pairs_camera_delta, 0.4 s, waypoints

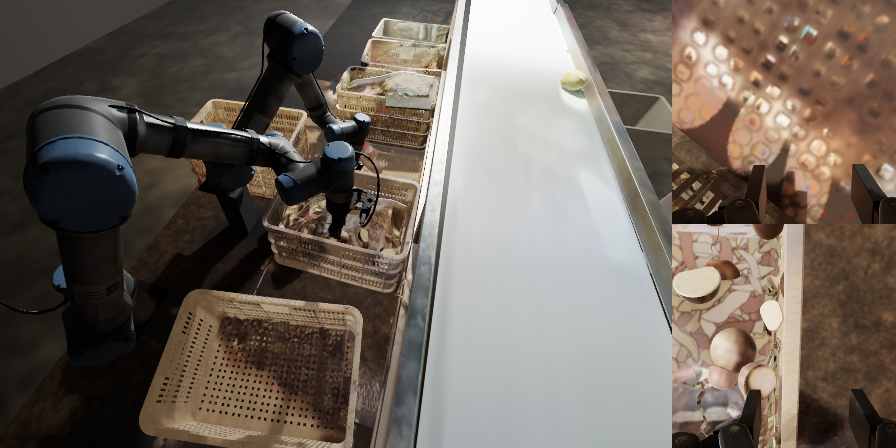R 12 18 951, 2 58 81, -28 79 -55, 51. L 42 -213 1446, -21 67 72, 92 -11 37, 49. Camera 1122, 0 -61 -79

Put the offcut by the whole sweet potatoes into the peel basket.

R: position x=+0 y=-18 z=-36 rotation rx=+4.7 ry=+2.2 rz=-2.0 grip=-1 | L: position x=-26 y=-16 z=+17 rotation rx=+13.9 ry=-24.7 rz=-6.0 grip=-1
